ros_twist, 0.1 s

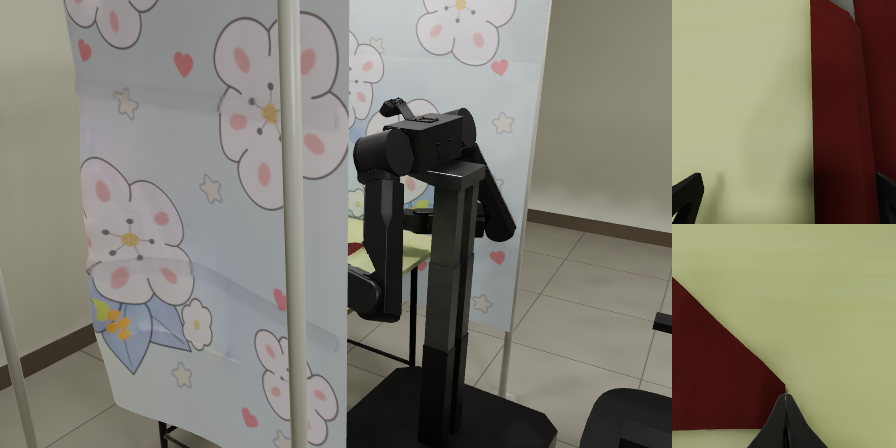R 305 -201 30, 83 4 -56, 4 -100 0, 0. L 318 344 26, 64 18 -75, 3 -98 -21, 99. Camera -757 1456 795, 55 -76 -34, -81 -59 0

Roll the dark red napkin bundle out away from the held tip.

right_twist: {linear: {x: 0.000, y: 0.000, z: 0.000}, angular: {x: -0.01, y: 0.00, z: -0.03}}
right_gripper: {position: 0.000}
left_twist: {linear: {x: 0.000, y: 0.027, z: 0.033}, angular: {x: -0.02, y: 0.01, z: -0.01}}
left_gripper: {position: 0.099}
